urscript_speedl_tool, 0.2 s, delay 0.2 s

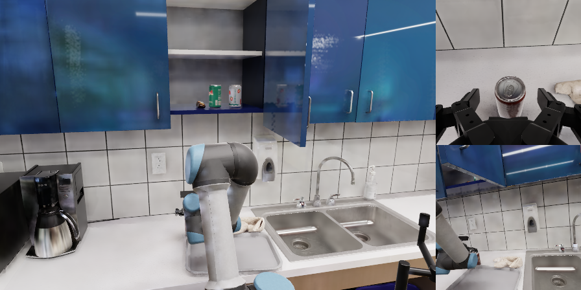R -136 647 1336, -12 57 82, 99 0 14, 79. Camera 784, 0 22 98, 100 0 0

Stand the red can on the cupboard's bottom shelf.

speedl(in_tool([-0.001, 0.002, 0.001, 0.00, 0.00, 0.00]), a=5)
rq_move(17)
